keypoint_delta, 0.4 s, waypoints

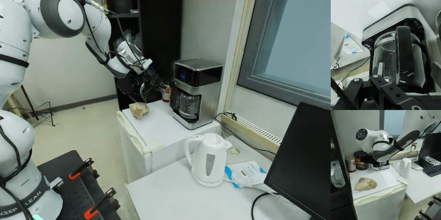R -2 378 898, 69 72 -9, 12 0 99, 70. Camera 576, 0 50 87, 100 0 0

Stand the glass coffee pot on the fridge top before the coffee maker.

R538538500497500501500499492
